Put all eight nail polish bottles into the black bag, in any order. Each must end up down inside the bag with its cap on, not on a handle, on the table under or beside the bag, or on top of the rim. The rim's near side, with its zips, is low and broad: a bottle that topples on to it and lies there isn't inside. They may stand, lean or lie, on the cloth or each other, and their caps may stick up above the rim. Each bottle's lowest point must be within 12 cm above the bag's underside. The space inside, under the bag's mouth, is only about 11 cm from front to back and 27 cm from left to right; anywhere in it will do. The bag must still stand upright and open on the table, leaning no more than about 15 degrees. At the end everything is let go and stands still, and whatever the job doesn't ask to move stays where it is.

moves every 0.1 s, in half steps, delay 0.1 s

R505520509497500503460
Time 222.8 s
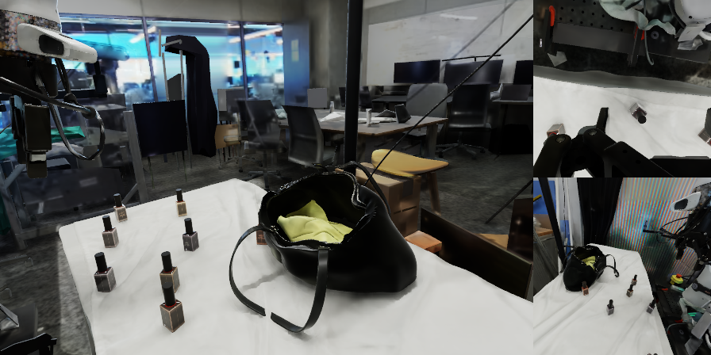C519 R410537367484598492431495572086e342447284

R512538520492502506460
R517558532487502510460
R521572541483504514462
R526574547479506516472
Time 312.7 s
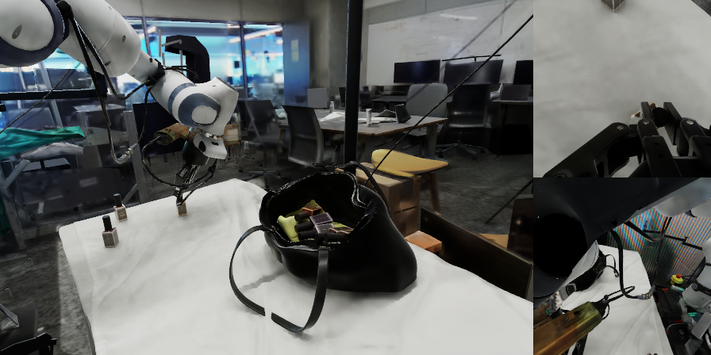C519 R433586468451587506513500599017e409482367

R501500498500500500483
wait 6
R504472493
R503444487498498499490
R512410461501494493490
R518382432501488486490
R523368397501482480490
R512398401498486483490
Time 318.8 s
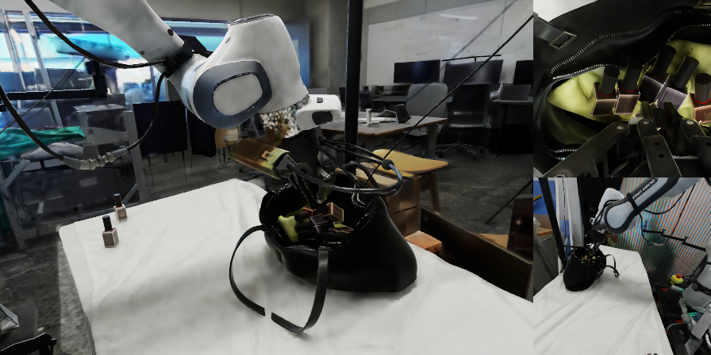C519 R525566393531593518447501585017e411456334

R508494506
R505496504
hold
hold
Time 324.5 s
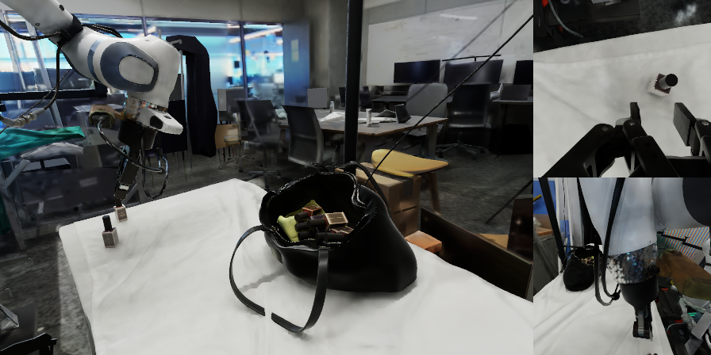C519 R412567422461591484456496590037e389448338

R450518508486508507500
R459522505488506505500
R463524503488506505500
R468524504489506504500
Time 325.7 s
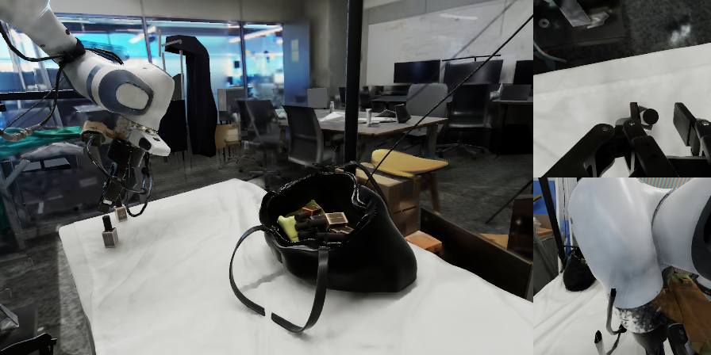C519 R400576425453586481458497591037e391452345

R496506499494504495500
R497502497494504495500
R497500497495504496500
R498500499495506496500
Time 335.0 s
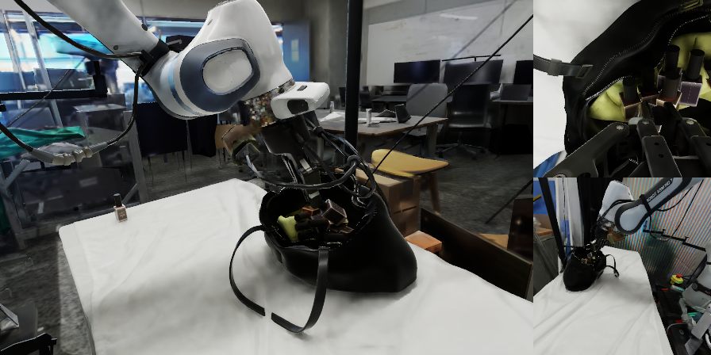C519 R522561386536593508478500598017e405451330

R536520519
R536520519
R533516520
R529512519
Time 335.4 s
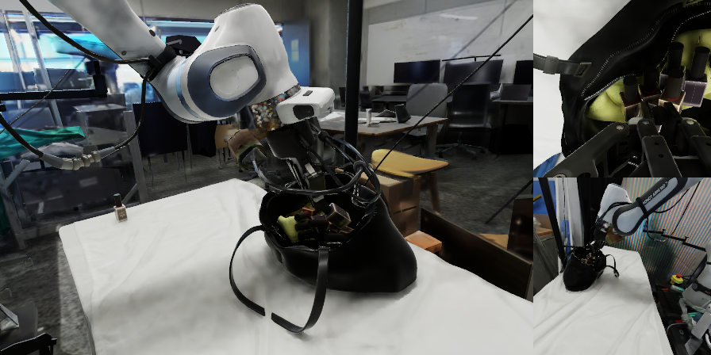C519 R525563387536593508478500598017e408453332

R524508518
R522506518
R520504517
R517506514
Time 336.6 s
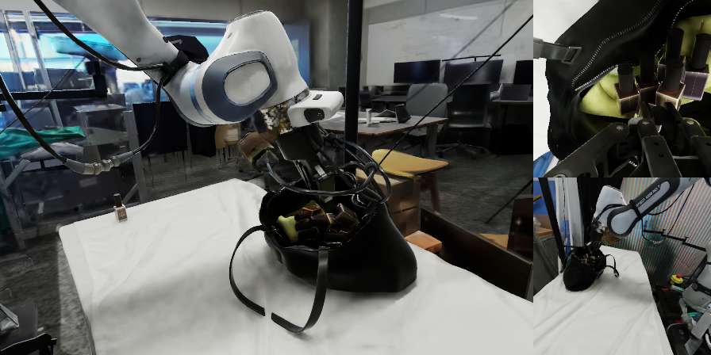C519 R529565389537593508477500597017e411456334

R494498498
R494498498
R494498498
R494498498
R494498498
R496498499
R496498499
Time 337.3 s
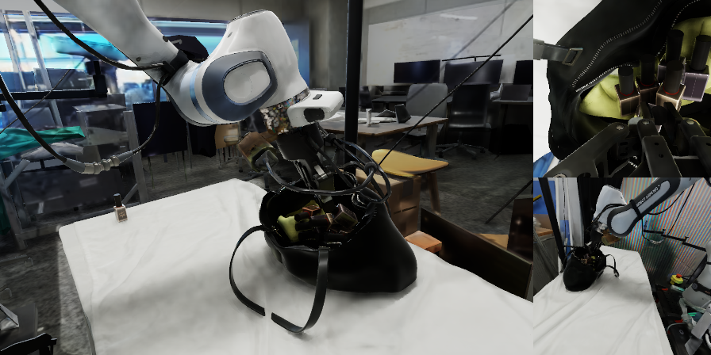C519 R528564389536593508477501597017e411456334

R496498499
hold
hold
hold
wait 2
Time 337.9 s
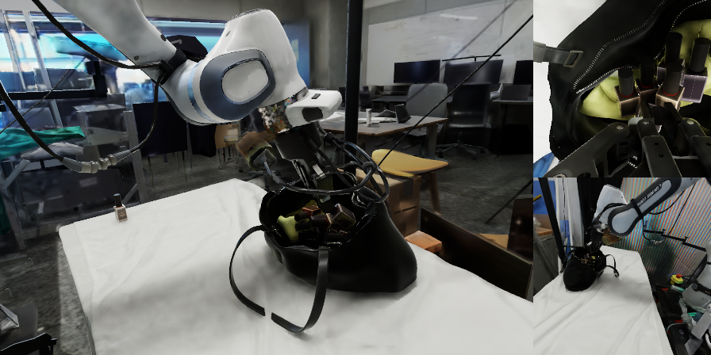C519 R528564389536593508477500597017e410455334

hold
R503500500501500498519
R503500500501500498519
R503500500501500498519
R503500500501500498512
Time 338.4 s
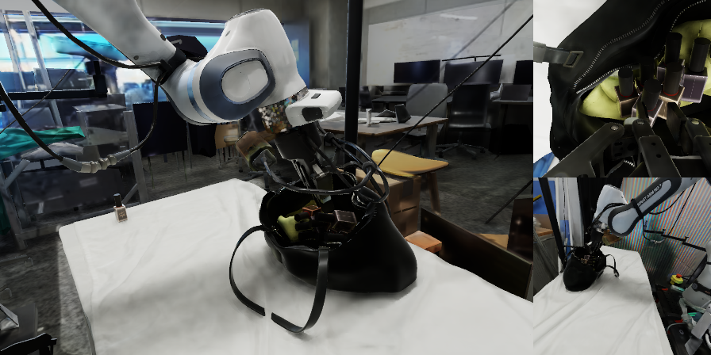C519 R528564389536593508477500597024e410455334

hold
hold
hold
hold
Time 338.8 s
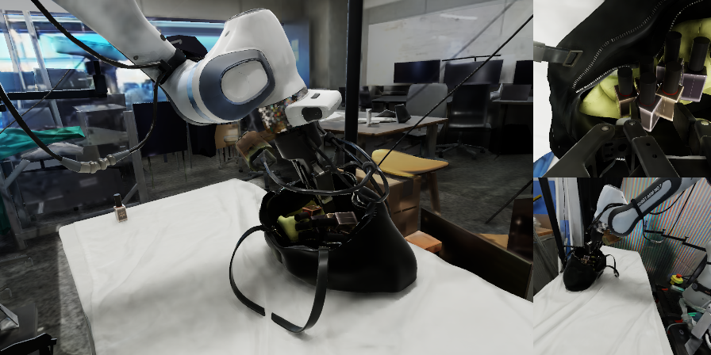C519 R528564389536593509477500597036e410455333

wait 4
R490476500
R480450496
R453418500
R426396501497502503500
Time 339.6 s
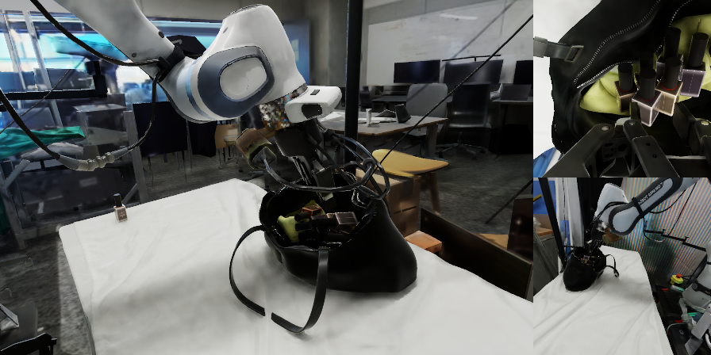C519 R528562389537592509477500597036e410455333

R405408512498504509500
R395428517495508512500
R394462524497512513500
R400490529497514513500
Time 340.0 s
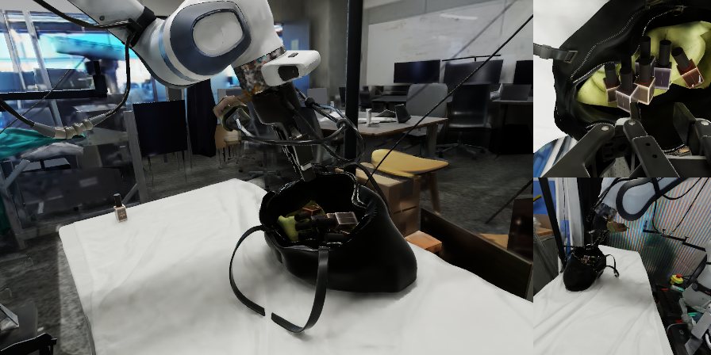C519 R519549392535593511477497597036e400448328

R405510533496514515500
R411522535496516515500
R414524538496516515500
R417522538497518516500
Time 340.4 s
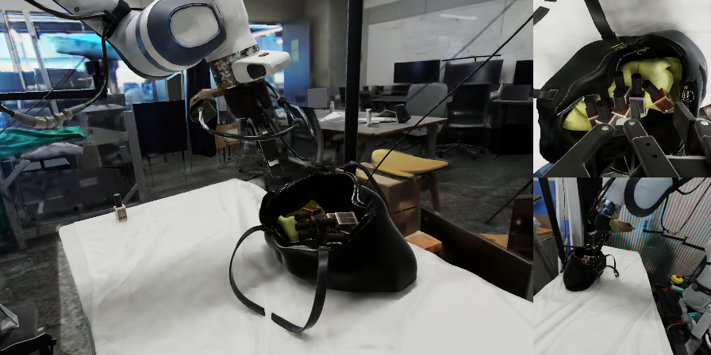C519 R505548398529595510481495598036e395446326

R416520539497518516500
R416518539499520517500
R413518542500520518500
R413516542500520518500
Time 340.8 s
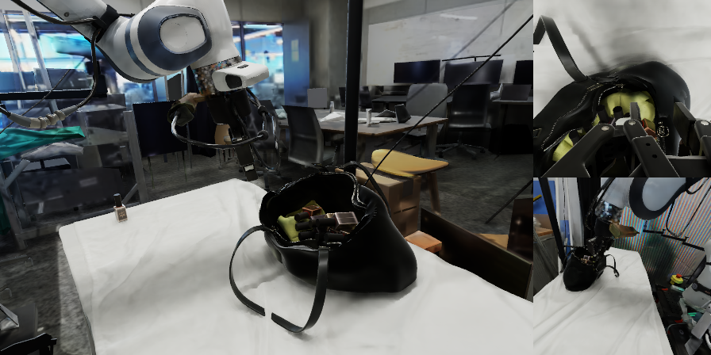C519 R491553405521597509488494599036e393445327

R413516542499520520500
R415516543499522520500
R413514545501522521500
R415516546501522521500
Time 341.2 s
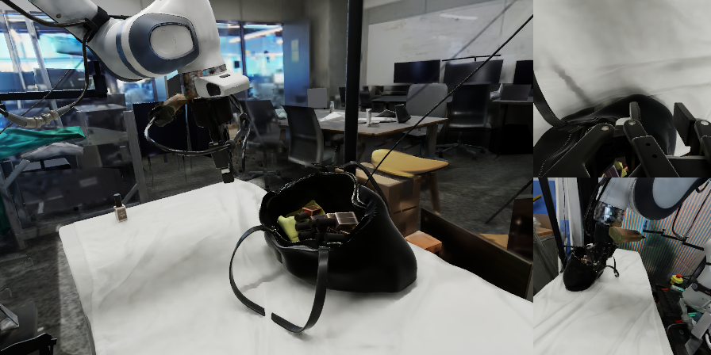C519 R479556412513599509496492600036e391445329

R415516546501522521500
R415516546499522520500
R416516548498522522500
R416518548498522522500
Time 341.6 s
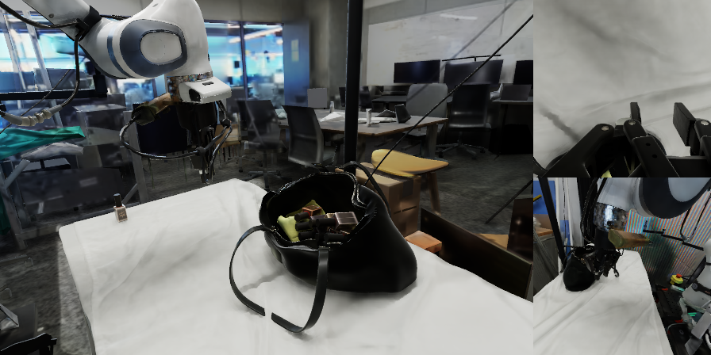C519 R468557418505599510504490599036e390445330

R418518549499522523500
R419520550499522523500
R420520553499522523500
R420520553496522523500
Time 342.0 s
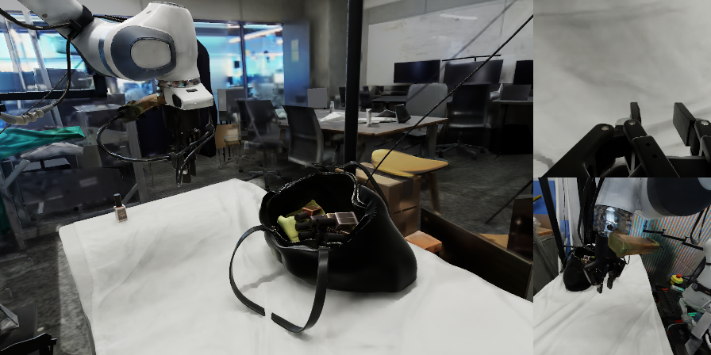C519 R453559426494599513514488598036e389446332

R418518554496522523500
R420516556496522523500
R420514559498522522500
R422512560498522522500
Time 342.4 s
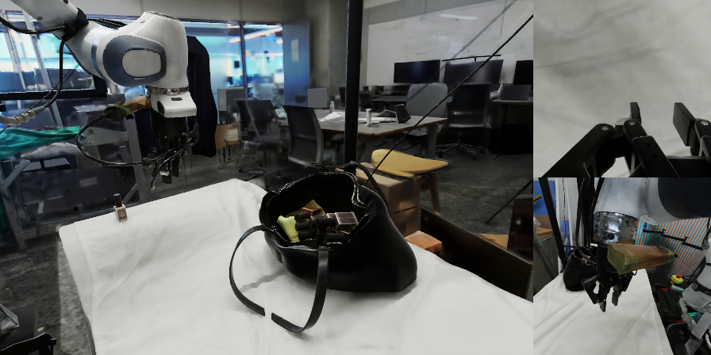C519 R440562433485598515523489597036e388446334

R421512561498522522500
R421512561498522522500
R422512563498520522500
R421512564498520522500
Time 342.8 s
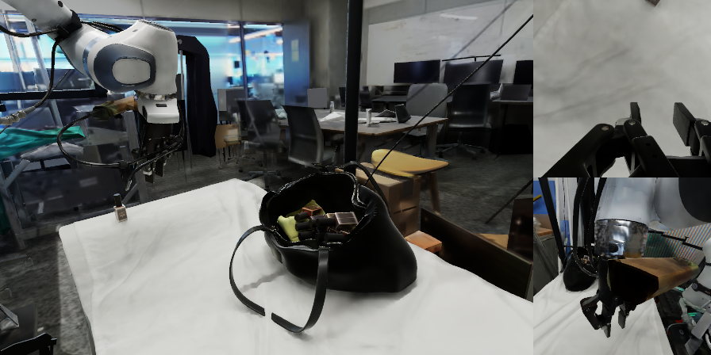C519 R429563439478596517531490594036e388447335

R422512565496520520500
R421512567496520520500
R423512568497518519500
R423512568497518519500
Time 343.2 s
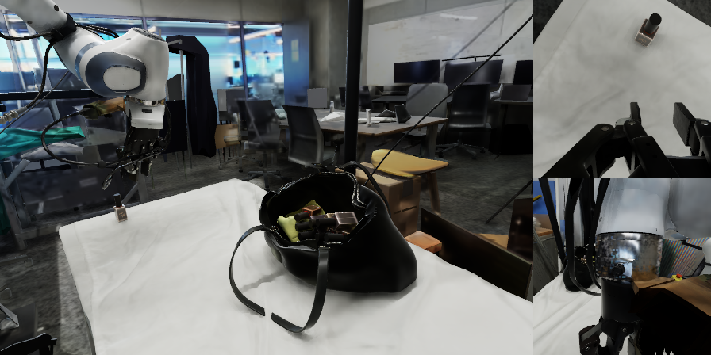C519 R417564446470593520539493592036e387448338

R424514570499518517500
R423516571499518517500
R423520571499518514500
R425524568499518514500
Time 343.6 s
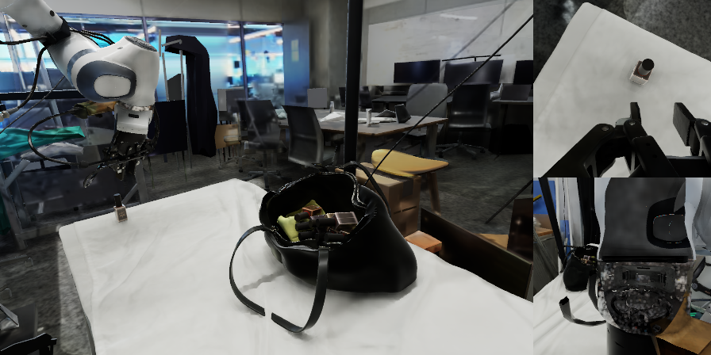C519 R403565454463590523545496589036e386449342

R447520555497514510500
R458528548497512510500
R467532543497512510500
R471536541498512509500
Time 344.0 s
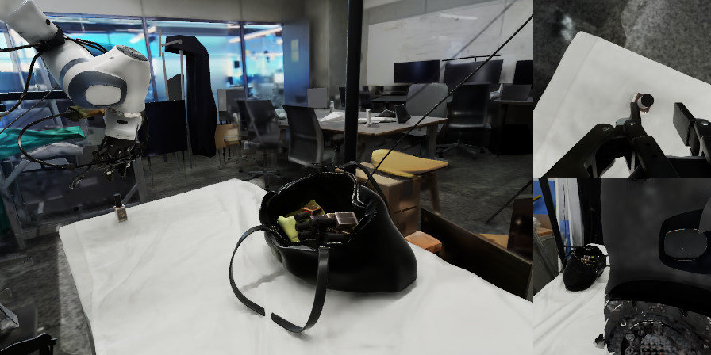C519 R394567459460588525549497587036e386451345

R472536540496510507500
R479526535498508506500
R486524530496508505500
R491522526496508505500
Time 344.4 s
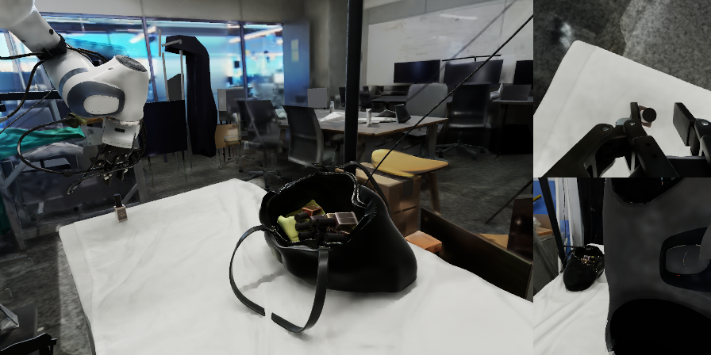C519 R391571462458587526551498586036e387453348

R492524525497506503500
R492526525497506503500
R490526525497506503500
R490526525497504503500
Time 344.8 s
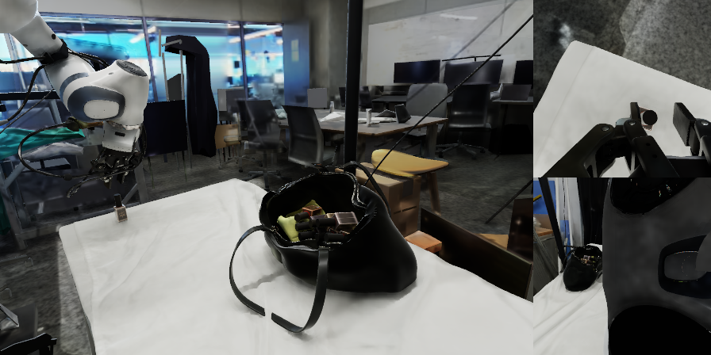C519 R390574462458587526552499586036e387454349

R491522524
R494516523
R495512522
R495508522
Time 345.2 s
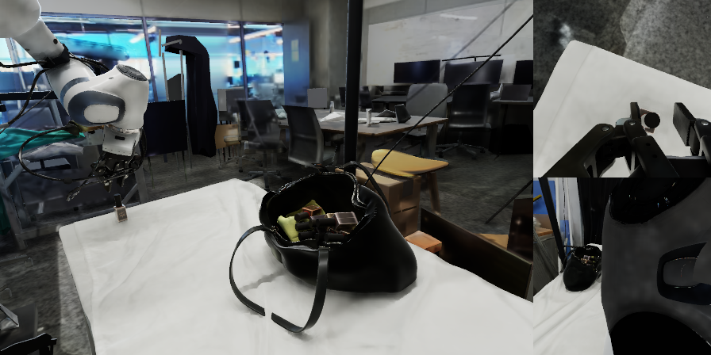C519 R389576463458587526552499585036e388455350

R495508522
R495508519
R497508513
R501506506
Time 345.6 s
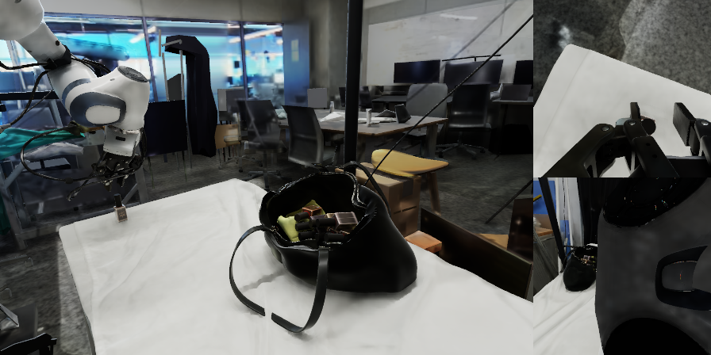C519 R388577465457586526552500585036e388456352

R504502501
R504498498
R503496497
R501496496
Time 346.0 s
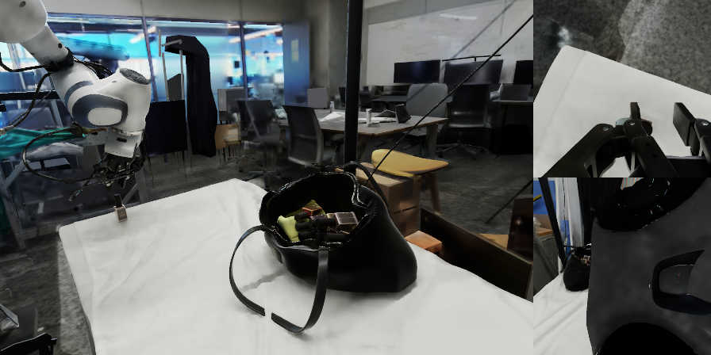C519 R389578466457586526553500585036e388457353

R498496496
R498498496
R499498494
R499498494
R499498494
R499498494
R499498494
R499498494
R499498494
R499498494
R499498494
R499498494
R499498494
R500500497
hold
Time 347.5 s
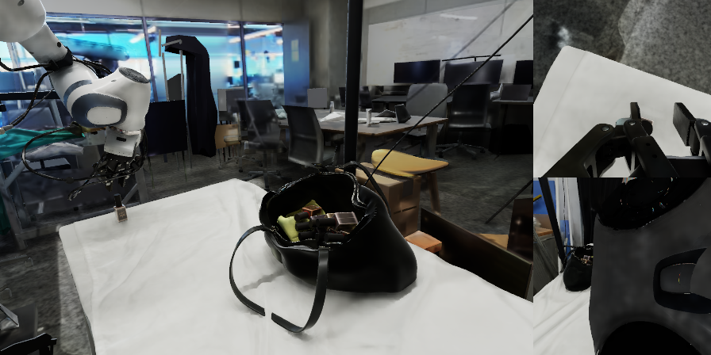C519 R389577466457587527553500585036e388456353

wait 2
R505506488
R509510479
R508520481
R507524488
R504526495
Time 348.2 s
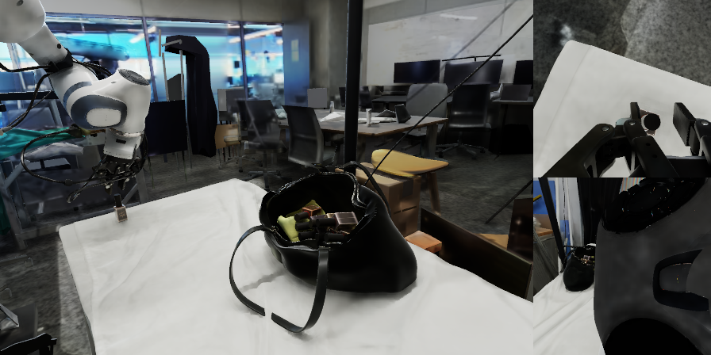C519 R389579463458587525554502584036e388456352

R506526502
R506526508
R507528511
R507530514506502499500
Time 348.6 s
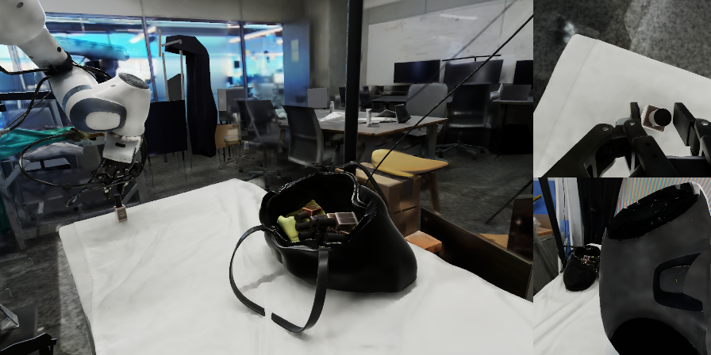C519 R389581461457587524553503585036e388456352

R507530516506502499500
R506526518507500501500
R504520517507500501500
R503516518507500501500
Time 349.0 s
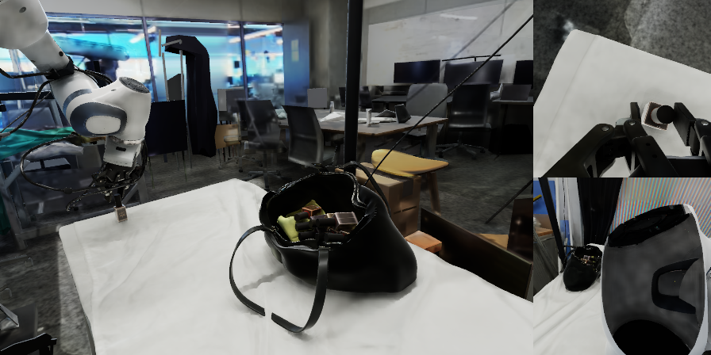C519 R389583460458587524553503585036e389457353

R505512519507500501500
R505512519507500501500
R505512519507502501500
R503510515
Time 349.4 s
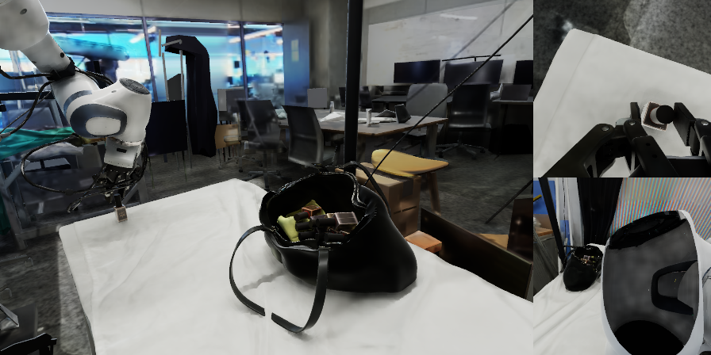C519 R390584461458587524553502585036e389457353

R501508514
R501502511
R501498508
R501496506
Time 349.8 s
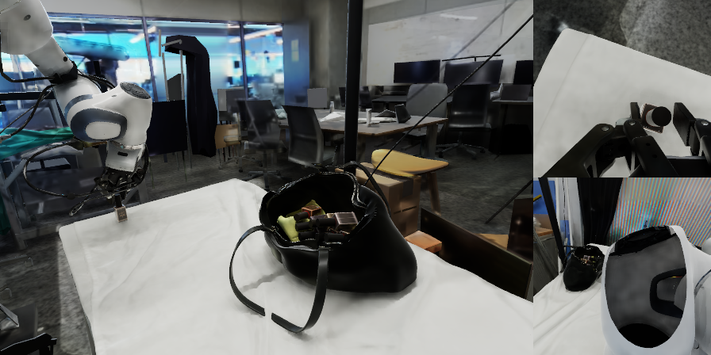C519 R390586462458587527554500584036e390458355

hold
hold
hold
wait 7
R500500497498500499463
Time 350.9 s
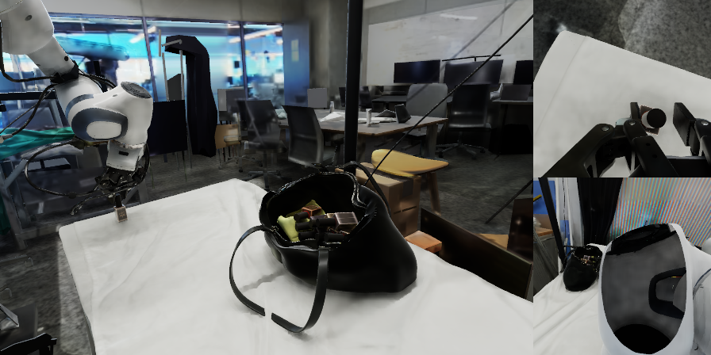C519 R390585463458586527554500584036e390458355

R500500497498500499463
R500500497498500499466
R500500497498500499475
R500500497498500499482
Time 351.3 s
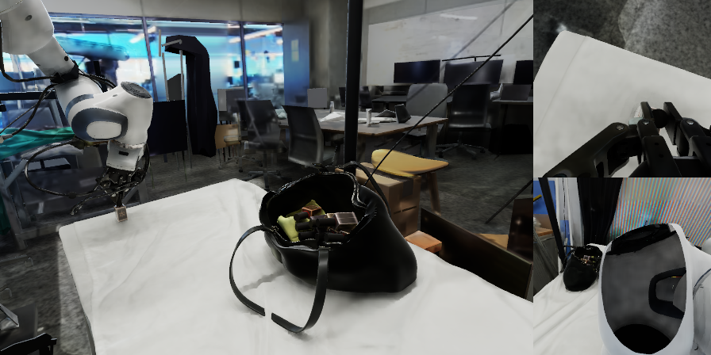C519 R390585463458586527554500584017e390458355

R500500497498500499482
R500500497498500499482
hold
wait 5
R505474494
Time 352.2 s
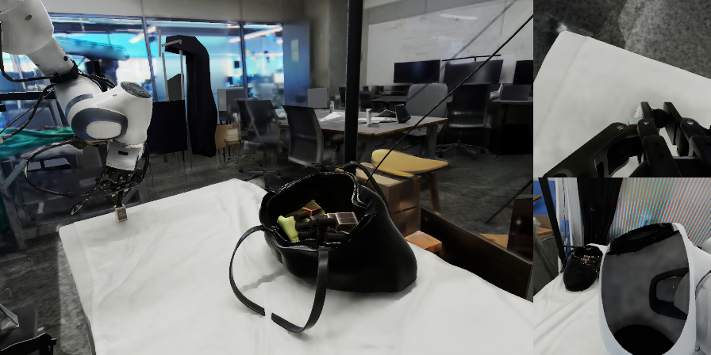C519 R390585463458587527554500584017e390458354

R509446492498496499490
R532414477501490493490
R552386462503484487490
R571374449504478483490
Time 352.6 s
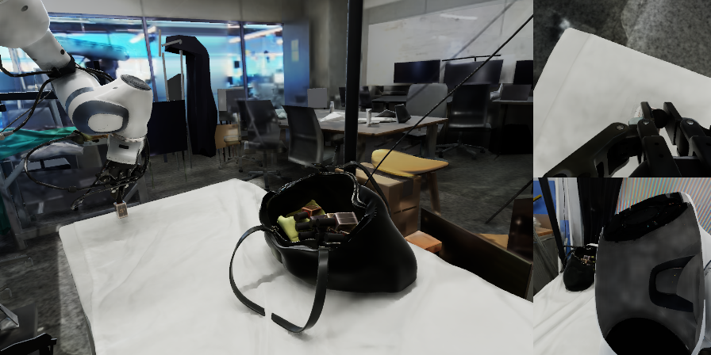C519 R392580462459588525551500586017e389456352

R582372436504474480490
R586380428505470478490
R587388424506466477490
R580408429506468477490
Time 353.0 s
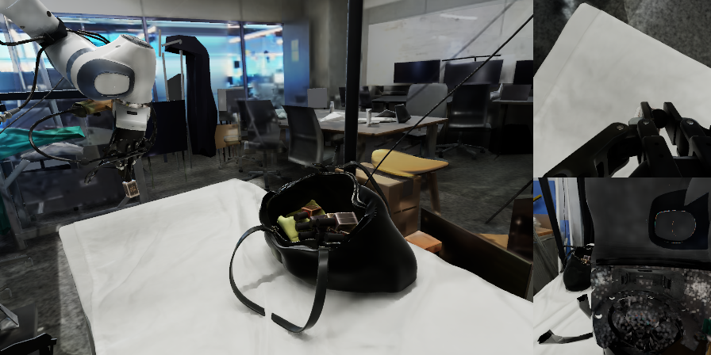C519 R405562455466592521540494591017e386449342

R569424435507468479490
R564442441507470479490
R563452443505470481490
R567458444505470481490
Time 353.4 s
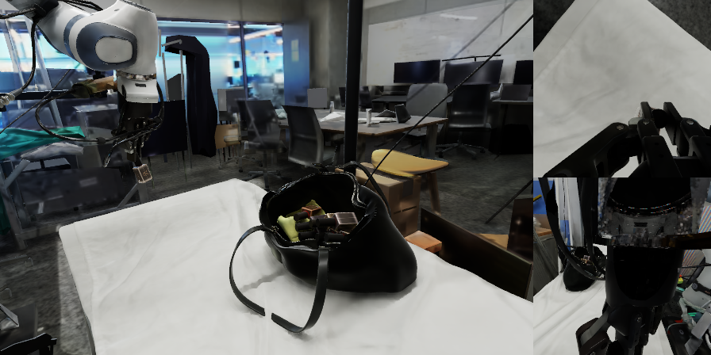C519 R416551446475595519527488596017e383445333

R570462444505468481490
R571466442507468479490
R573470441505468478490
R573476441505468478490
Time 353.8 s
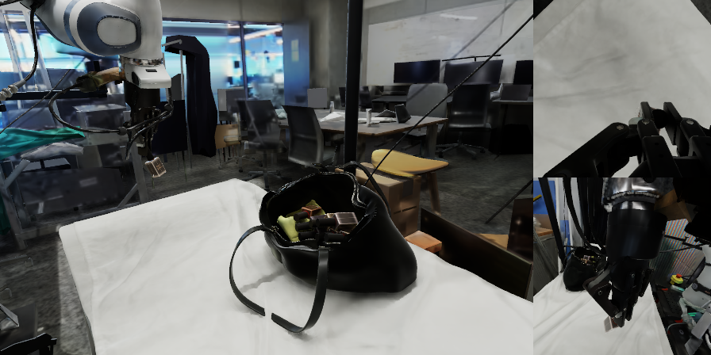C519 R427546438482597517513485598017e382443328

R573480441505468478490
R574484442505466478490
R577488444506466477490
R579494446506466477490
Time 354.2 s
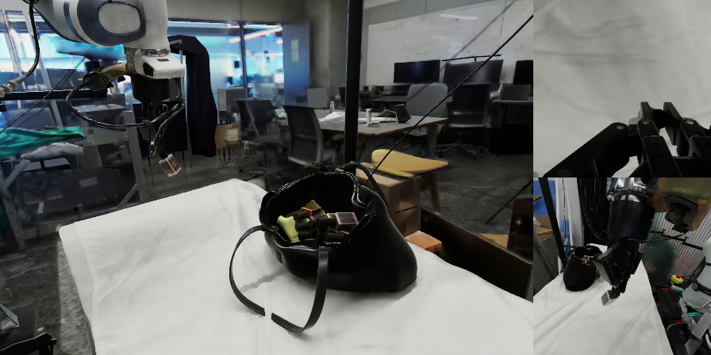C519 R438543430490598515498485599017e381442324

R580498447509468476490
R579502449508468475490
R579506449508466475490
R579508449508466475490
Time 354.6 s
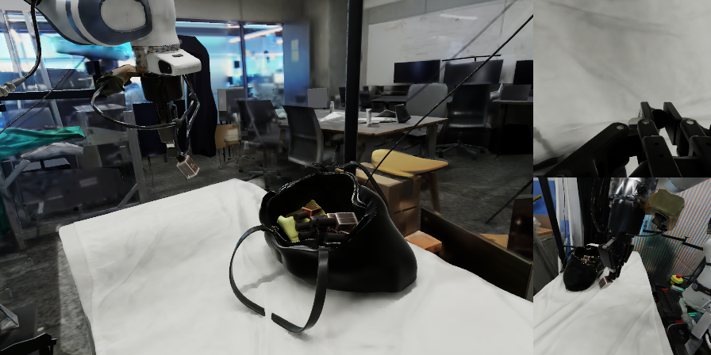C519 R450544421498599516483484597017e381441321

R579508449508466475490
R580508447508466475490
R580508447506468474490
R579506449506468474490
